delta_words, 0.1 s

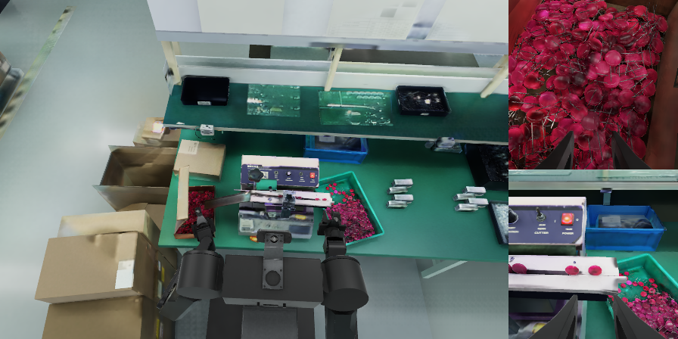R 310 1189 497, 3 29 96, 100 1 -3, 29. L -243 1446 555, -23 74 63, 94 1 33, 30. Camera 1502, 1 86 51, 100 -1 0

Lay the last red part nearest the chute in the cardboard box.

R right 0 open 1 L right 3 up 4 away 1 tipaway 1 tipright 1 open 1
